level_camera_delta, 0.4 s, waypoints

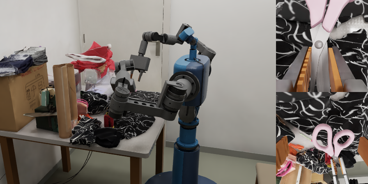R -20 596 1888, -26 90 -36, 83 1 -56, 59. L -73 653 1746, 13 77 62, 98 0 -21, 13. Camera 812, 0 34 94, 100 0 0

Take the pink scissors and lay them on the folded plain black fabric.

R525494549486520509509 L455503356501492500487
